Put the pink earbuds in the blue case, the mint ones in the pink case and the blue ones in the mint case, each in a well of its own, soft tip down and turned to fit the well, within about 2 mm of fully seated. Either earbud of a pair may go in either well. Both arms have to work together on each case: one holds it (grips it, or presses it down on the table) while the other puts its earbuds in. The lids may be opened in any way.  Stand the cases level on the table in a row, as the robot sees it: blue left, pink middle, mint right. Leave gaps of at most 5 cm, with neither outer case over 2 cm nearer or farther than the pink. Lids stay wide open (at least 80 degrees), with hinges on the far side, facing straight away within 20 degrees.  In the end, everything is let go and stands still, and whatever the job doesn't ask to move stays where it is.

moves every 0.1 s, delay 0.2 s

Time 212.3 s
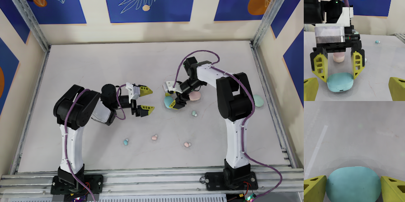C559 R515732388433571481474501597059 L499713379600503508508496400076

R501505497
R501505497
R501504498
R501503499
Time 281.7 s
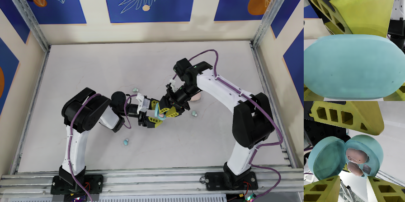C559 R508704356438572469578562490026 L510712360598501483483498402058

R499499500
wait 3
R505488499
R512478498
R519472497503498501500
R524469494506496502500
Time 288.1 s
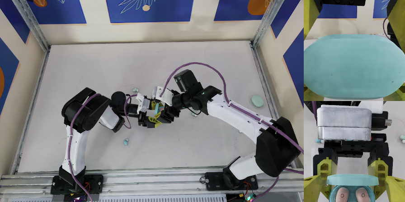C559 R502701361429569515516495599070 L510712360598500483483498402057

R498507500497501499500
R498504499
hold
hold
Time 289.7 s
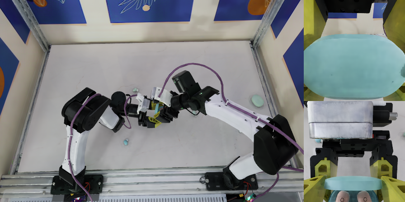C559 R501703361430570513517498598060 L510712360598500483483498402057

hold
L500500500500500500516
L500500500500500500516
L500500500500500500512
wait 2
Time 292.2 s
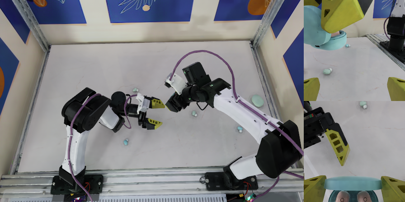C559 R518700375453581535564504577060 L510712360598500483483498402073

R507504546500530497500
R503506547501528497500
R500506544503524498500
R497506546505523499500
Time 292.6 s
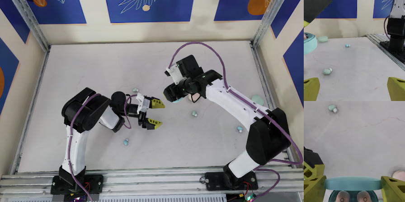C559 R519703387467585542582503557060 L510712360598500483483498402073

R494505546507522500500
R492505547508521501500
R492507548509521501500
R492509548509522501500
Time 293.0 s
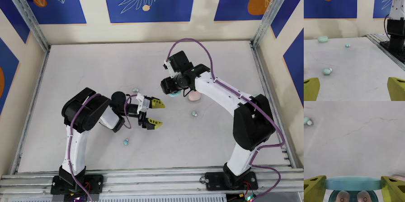C559 R518709398479586547592501539060 L510712360598500483483498402073

R493509547509521502500
R493511546510521502500
R494512544511521502500
R495510539511520501500
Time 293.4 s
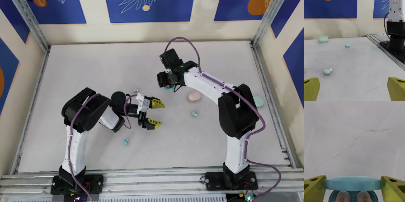C559 R516716410489585552598500522060 L510712360598500483483498402073

R496511532510516501500
R497509526509513501500
R498508522509511501500
R498502518508508501500
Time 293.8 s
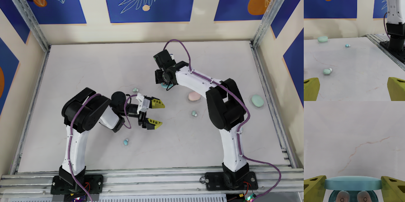C559 R514724418497583556600499507060 L510712360598500483483498402073

R498501515508506501500
R498500512507504501500
R498503511506503500500
R500507508505503499500
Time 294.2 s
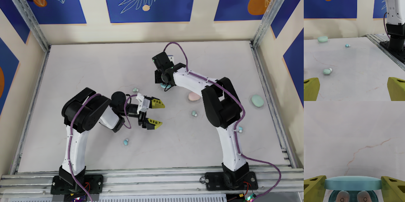C559 R514726420499581559600500502060 L510712360598500483483498402073

R501510506504503499500
R502510504504502499500
R502512503503502498500
R503513502502502498500
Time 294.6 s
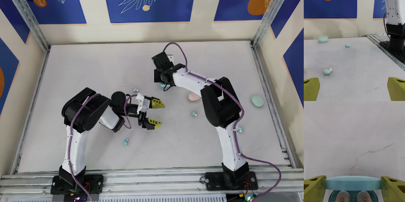C559 R513727422498579561600501502060 L510712360598500483483498402073

R502510503502502498500
R503509502502502498500
R503508502502502498500
R503507502502502498500
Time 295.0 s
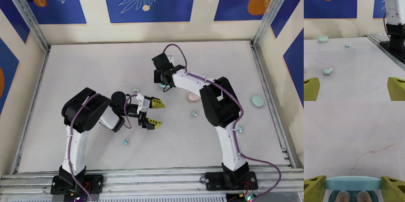C559 R513728422498579561600501502060 L510712360598500483483498402073

R503508501502502498500
R503508501502502497500
R503507501501502497500
R502504501
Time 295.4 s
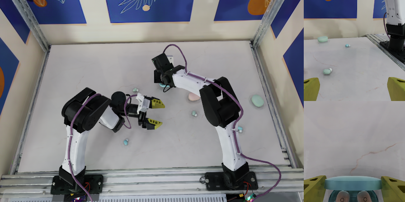C559 R513729422499579562600501501060 L510712360598500483483498402073

hold
R501498501
R500498500
hold
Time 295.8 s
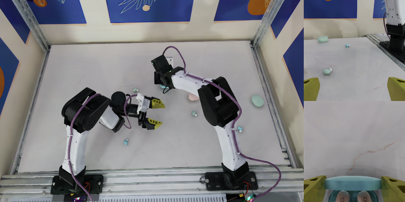C559 R514731422501578562600499500060 L510712360598500483483498402073

hold
hold
R500499499500500501514 L499500501501500502492
R500499500500500501512 L498500503502500503492
R500499500500500500507 L497500505502501505484
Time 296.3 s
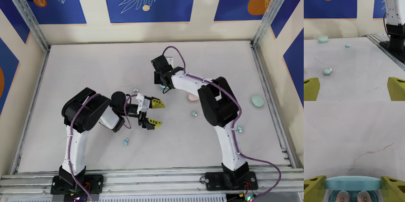C559 R514731422501578562600499499064 L510713360598501483483498402070

R500498500 L496497507503501505484
L495494508505502506484
L493495508505503507485
R500492500 L491497509504503508490
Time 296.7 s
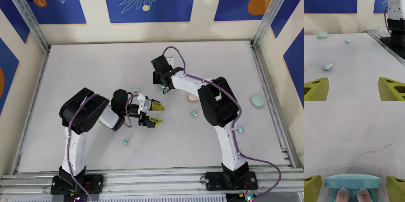C559 R514731422501578562600499499071 L510714361598506482482499402047

R500486500 L490499508504503508500
R500481500 L489501506503504508500
R500475500 L489501504502504508500
R499464501 L488499504502504509500
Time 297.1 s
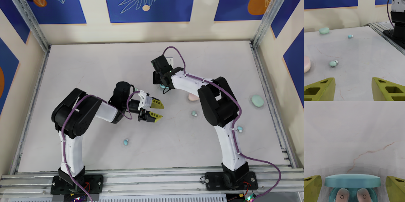C559 R514731422502579562600498499071 L509714365597515482481503402038

R499454502 L488497504503504509500
R506448501 L487496505503504509500
R513445498 L485497505504503510500
R526449496 L484499506504503512500
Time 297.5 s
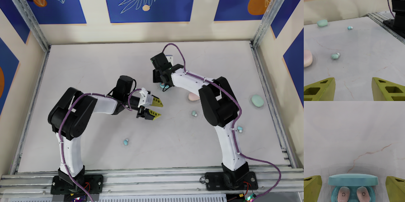C559 R514726422502579561600498499071 L508715367595524479477506403038

R537454495 L483500506504503513500
R532467496 L485500503502502510500
R537478491 L483504503501502512500
R536484487497496499500 L482507505501503515500
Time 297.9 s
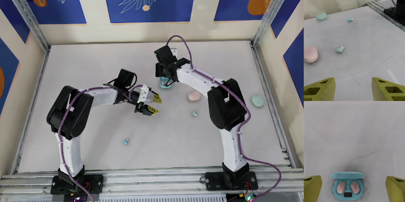C559 R521713422502577564600500497071 L506714371591535479473513405038

R534487486497496499500 L480506512504504519500
R528482489499496501500 L478511514504504521500
R517483493500496501500 L473518510502504525500
R508487495500496501500 L471521509502504527500
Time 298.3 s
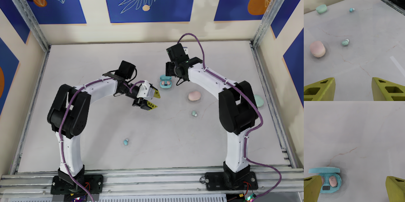C559 R531711419503578562600499497071 L504712377585549481468520407038

R502490496500496501500 L470519510503505528500
R502491497500496501500 L469518511503505528500
R502491497500497501500 L468518510503505529500
R503491497500497501500 L467518510503504529500
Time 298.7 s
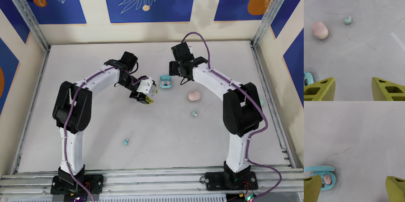C559 R532710419502578562600499498071 L500714385571569485460522411038

R503491498 L467518509503504529500
R503493498 L468517509503505529500
R502498498 L469517509503505530500
R501502498 L470516509503505530500
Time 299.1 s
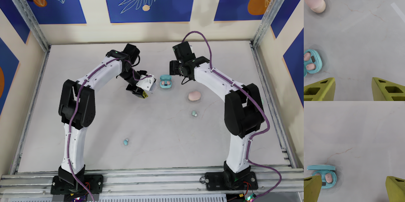C559 R532707419500577563600500500071 L493716393552585493453522415038

R501503498 L471516506503506530500
R501502499 L470515507503506530500
L468515507503505530500
L467514509504505530500
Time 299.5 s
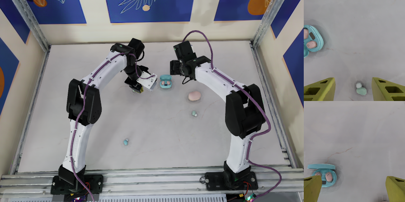C559 R532707418500578563600500501071 L488717400529596502444519419038

L467514508504505531500
L468513510504505531500
L469516509504505529500
L469518507503504528500
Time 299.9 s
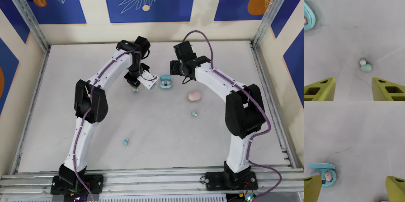C559 R533708418500578562600500501071 L483719408506599513437514423038

L472522502500503523500
L477523500499502517500
L482522498497502512500
L485522497497502510500
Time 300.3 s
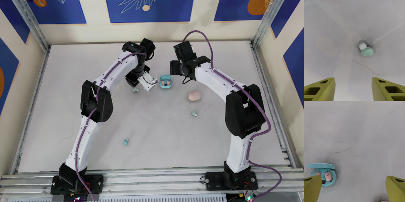C559 R533708418500578562600500501071 L478723411488597519433506426038

L489518498498501507500
L489520497497501506500
L490519497497501505500
L491517497497501505500
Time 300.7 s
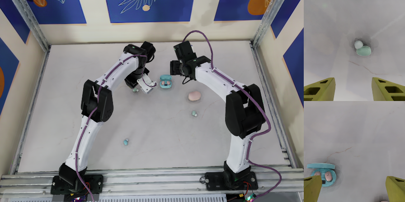C559 R533708418500578562600500501071 L476727411484597519432504427038

L491516497497500505500
L491515496497500505500
L490515495496500505500
L490514494496500505500
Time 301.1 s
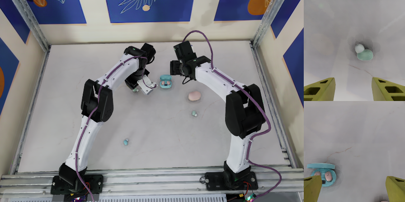C559 R533708418500578562600500501071 L477728412484597521432505427038

L490512494496500505500
L490512494496500505500
L490511494496500505500
L491510494496500504500
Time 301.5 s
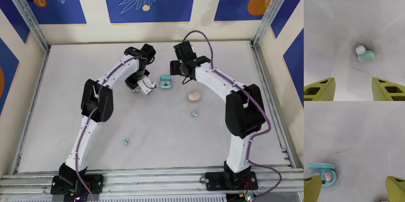C559 R533708418500578562600500501071 L476729412484597521432504427038

L492509495496500503500
L494506495497500503500
L496503495497500502500
L497501496
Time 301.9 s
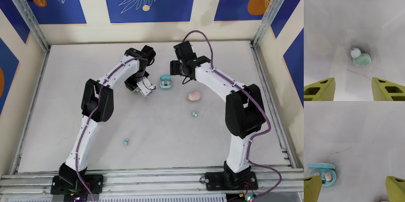C559 R533708418500578562600500501071 L475732412481596519431501427038

L498500497
L499499498
L500497500
L501496501
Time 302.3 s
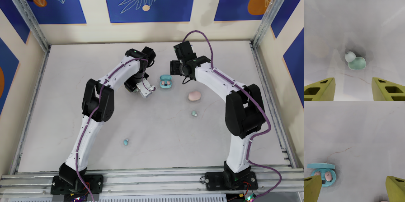C559 R533708418500578562600500501071 L474733410480597516431498427038

L501496502
L502496503
L502496503
L501497502
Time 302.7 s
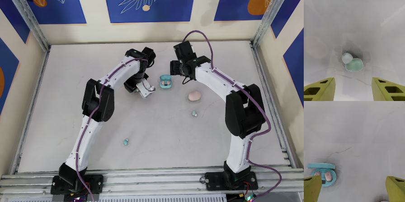C559 R533708418500578562600500501071 L474733410479597516431498427038

hold
hold
hold
L500501499502492499500
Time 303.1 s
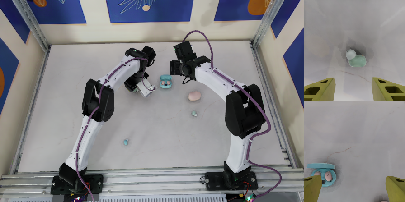C559 R533708418500578562600500501071 L475732411480596517431499427038

L500500499503484497500
L500499499505477497500
L500498499506473496500
L501498499506472496500
L501497499507471496500
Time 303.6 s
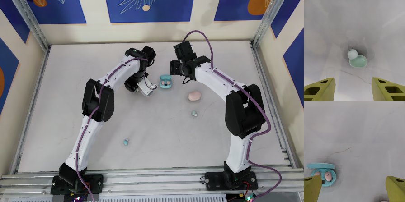C559 R533708418500578562600500501071 L475732410480597517443503418038

L502496500507470496500
L501496500508470496500
L501496501508470496500
L501497500508470497500
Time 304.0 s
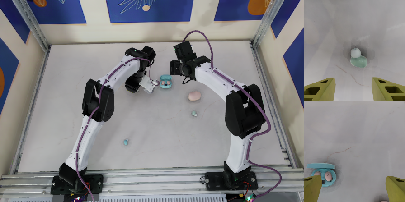C559 R533708418500578562600500501071 L474731410479596517468509406038

L502496500508470497500
L503496500508470496500
L504497499508470496500
L504498499508470496500
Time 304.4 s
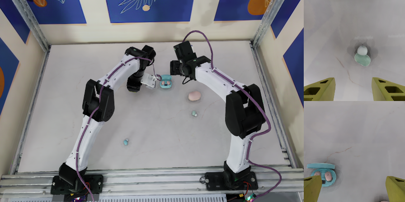C559 R533708418500578562600500501071 L474730410478596517495516401038

L504498499508470496500
L505498500509470496500
L505497499509470497500
L506497500509471497500
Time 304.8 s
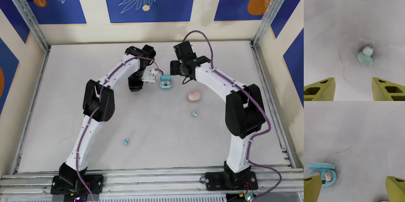C559 R533708418500578562600500501071 L473729410477596516523521405038

L506497500509471497500
L505497499509471496500
L504498499509471496500
L504497499509471496500
